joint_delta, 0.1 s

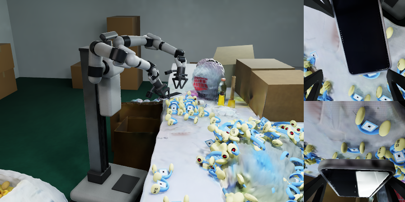R joints -88 31 -89 -117 -77 -34 -36, 359 79 216, 43 30 -85, -77 62 -17, 79. L joints -78 59 -73 -93 3 -34 -64, 431 154 268, 0 -35 -94, -58 76 -29, 89. Camera 881 -1586 820, -33 88 -34, 94 35 0

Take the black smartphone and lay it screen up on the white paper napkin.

R500500500500500500500460 L499491486524586542440501
